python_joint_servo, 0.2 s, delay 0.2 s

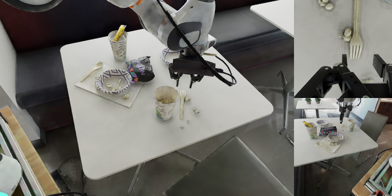R joints -10 44 2 -93 0 139 -49, 682 -101 57, 1 1 -100, -64 77 0, 49. Camera 185 -433 637, 44 49 -75, 75 -66 0
arm.servo_j([-0.181, 0.765, 0.034, -1.628, -0.008, 2.419, -0.850])
arm.gripper.move(0.049)

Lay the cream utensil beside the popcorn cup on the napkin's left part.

arm.servo_j([-0.179, 0.770, 0.033, -1.621, -0.017, 2.410, -0.839])
